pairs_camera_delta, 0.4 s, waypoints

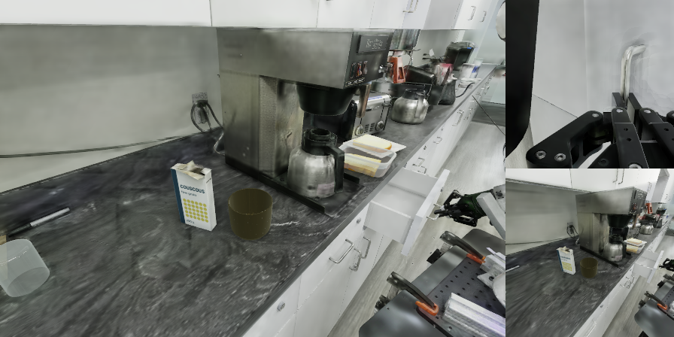R 666 160 867, -50 38 78, -49 -86 10, 9. Camera 438, -1 -88 -48

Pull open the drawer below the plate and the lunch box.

position x=+6 y=+2 z=-6 rotation rx=+0.3 ry=+0.2 rz=-1.2 grip=-9
